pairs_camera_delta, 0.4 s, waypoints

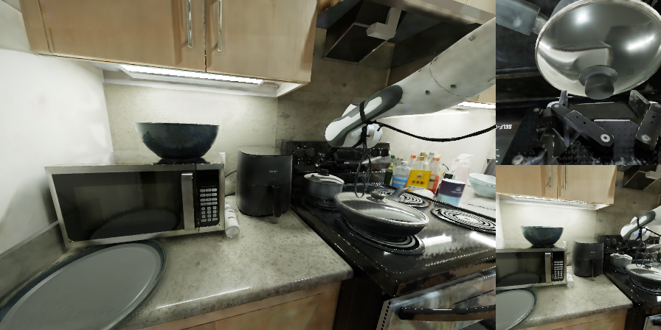R 402 22 822, -7 72 69, -99 1 -11, 88. Camera 335, 3 -98 -21

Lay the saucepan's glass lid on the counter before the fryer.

position x=-2 y=+7 z=+6 rotation rx=+0.0 ry=-0.4 rz=+0.4
